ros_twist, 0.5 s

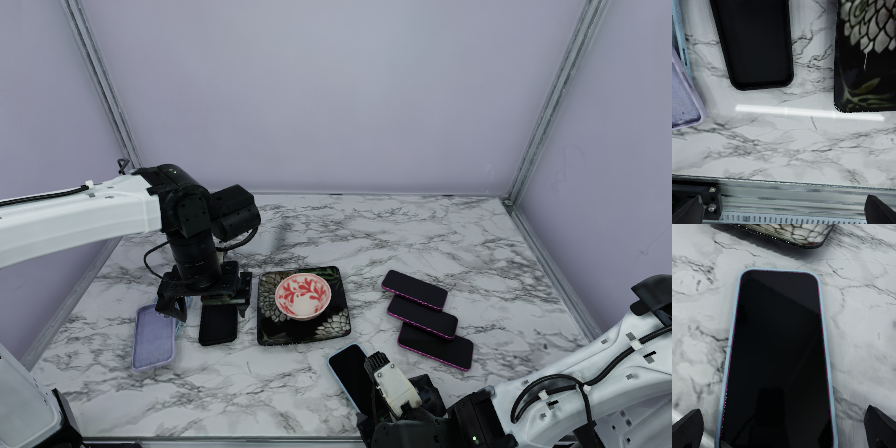R 93 -92 33, 66 36 -66, 54 -84 8, 94. L 191 200 149, -1 1 -100, 10 -99 -1, 94. Camera -175 0 652, 77 -1 -64, 0 -100 2

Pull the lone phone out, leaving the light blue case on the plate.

right_twist: {linear: {x: 0.001, y: -0.010, z: -0.065}, angular: {x: -0.08, y: 0.02, z: 0.01}}
right_gripper: {position: 0.094}
left_twist: {linear: {x: 0.000, y: 0.000, z: 0.000}, angular: {x: 0.00, y: 0.00, z: 0.00}}
left_gripper: {position: 0.094}
